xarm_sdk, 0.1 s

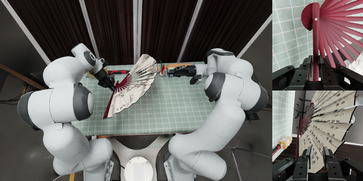R 526 -204 258, -5 100 -1, -15 0 99, 20. L 431 170 210, -33 -53 -78, 3 -83 56, 11. Camera -114 20 1116, 50 0 -86, 0 -100 0
right.set_servo_cartesian([525.7, -204.3, 257.6, 90.3, 8.7, -176.9])
right.set_gripper_position(195)
left.set_servo_cartesian([431.4, 170.0, 209.6, 144.4, 16.9, -9.7])
left.set_gripper_position(105)

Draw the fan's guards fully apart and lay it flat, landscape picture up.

right.set_servo_cartesian([528.0, -206.3, 254.4, 89.9, 8.4, -176.7])
left.set_servo_cartesian([451.0, 188.6, 182.4, 153.6, 13.2, -15.2])
left.set_gripper_position(0)
